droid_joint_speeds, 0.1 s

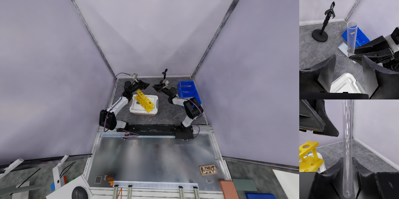R joints 27 98 48 68 -31 9, 377 0 276, 47 84 27, 87 -49 0, 18. L joints -19 78 55 23 29 -31, 371 71 319, 67 -74 1, -64 -57 52, 51. Camera -164 12 955, 49 4 -87, 1 -100 -4

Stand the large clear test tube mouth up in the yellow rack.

[-0.01, 0.00, 0.00, 0.00, -0.01, 0.00, 1.00, 0.00, 0.00, 0.00, 0.00, 0.00, 0.00, 0.42]
